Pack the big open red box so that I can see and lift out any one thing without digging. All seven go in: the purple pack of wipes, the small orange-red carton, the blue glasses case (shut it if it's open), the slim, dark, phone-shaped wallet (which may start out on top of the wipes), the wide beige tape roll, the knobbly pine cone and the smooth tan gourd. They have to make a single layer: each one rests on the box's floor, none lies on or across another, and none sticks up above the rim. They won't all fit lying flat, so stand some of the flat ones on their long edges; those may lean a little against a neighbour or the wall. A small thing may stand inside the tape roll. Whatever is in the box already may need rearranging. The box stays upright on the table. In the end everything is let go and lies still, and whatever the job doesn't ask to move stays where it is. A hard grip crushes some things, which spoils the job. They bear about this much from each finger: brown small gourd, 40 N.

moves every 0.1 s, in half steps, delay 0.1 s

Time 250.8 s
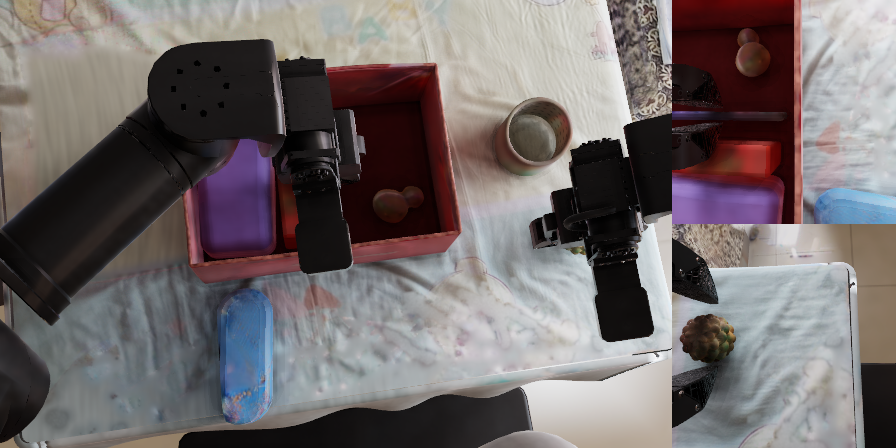C578 R573750300520598505403520485047e620655256 L499741312507600501401507487013e437657256

R496500500500500500485
R496500500500500500485
R496500500500498500485
hold
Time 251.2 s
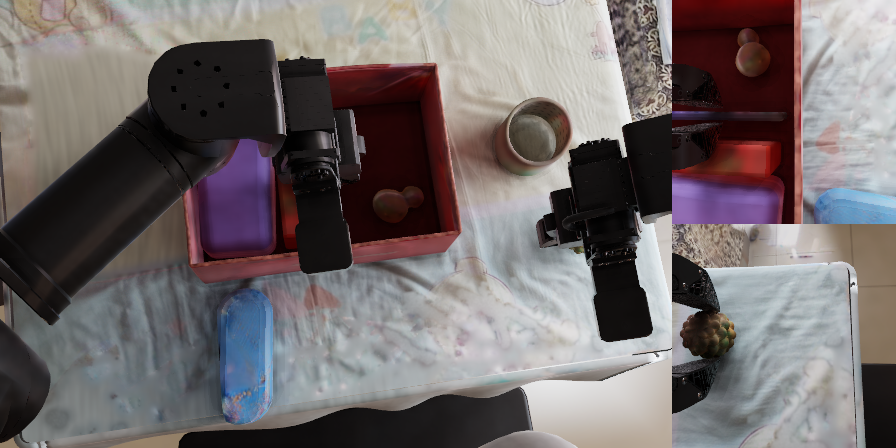C578 R573750300520598505403521485047e620654256 L499741312507600501401507487013e437657256

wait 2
R498484500 L500490500
R498468500 L498482500
R502428504 L498454504
R503394506 L496428504
R499376512 L489404487502500500509
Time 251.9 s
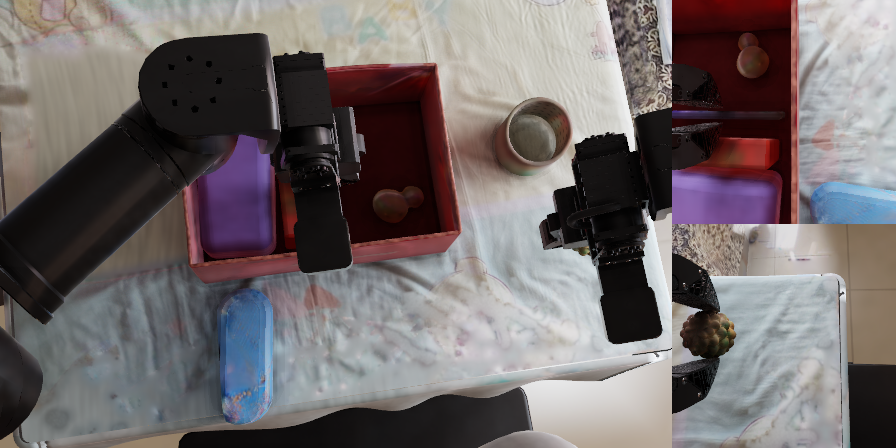C578 R573738299520598503403521484047e622651257 L499734311507600500401507487013e433656255

R495372512 L478394465502500502509
R463390528504486502490 L461428429502502502526
R431412543504474502490 L448464402504504502522
R398450551502466502490e423486578 L440494381500504504535e405494434
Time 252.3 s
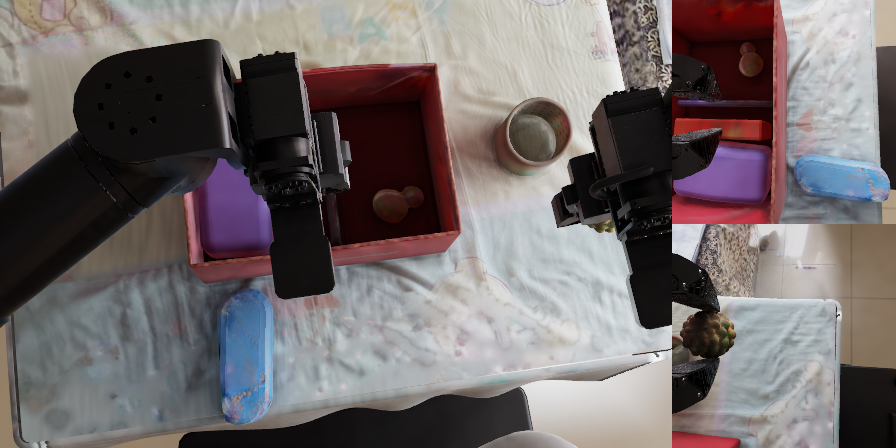C578 R565716303519598506405520475047e620645263 L491719297504600501401504488036e421654249

R387482556502462500490e402486586 L440500383500502504526e410482434
R387494556502460498490 L439528389499504506535
R385496556500460500490 L445552392499504506524
R385496556500462500490 L461584413498502504522
